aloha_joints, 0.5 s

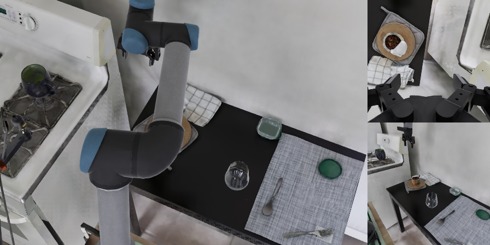R joints -159 -67 64 -88 -83 190, 564 390 366, -3 12 -99, -19 97 13, 85. Camera -324 -236 1615, 49 25 -84, 45 -89 0
[-2.782, -1.163, 1.112, -1.540, -1.443, 3.308, 1.00]

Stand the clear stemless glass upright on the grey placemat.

[-3.054, -1.285, 1.465, -1.765, -1.489, 3.280, 1.00]
